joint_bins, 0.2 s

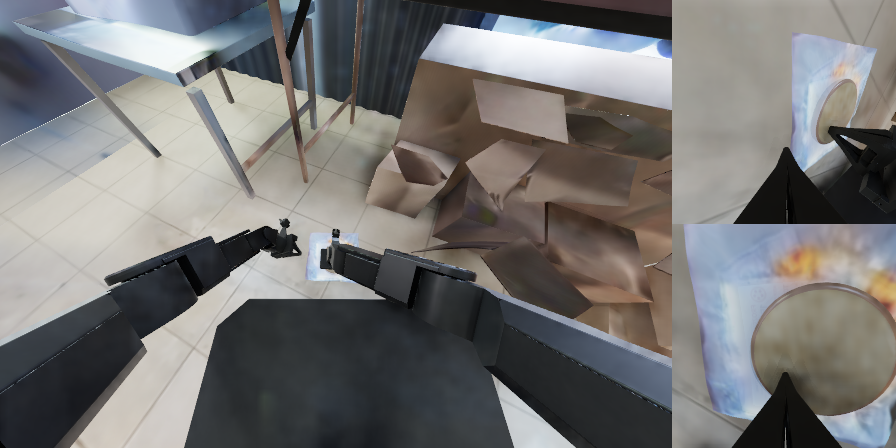R joints -28 -3 75 -45 -77 -37 29, 470 46 -706, 15 19 -97, 1 -98 -19, 0. L joints 30 -23 -66 38 92 -13 -46, 502 169 -685, 0 -57 -82, -1 -82 57, 0. Torso joints 328. Base. Camera 219 23 30, 50 1 -87, 1 -100 0

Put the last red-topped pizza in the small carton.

128 128 128 127 128 127 128 0 128 128 128 128 128 128 128 0 128 128 128 128
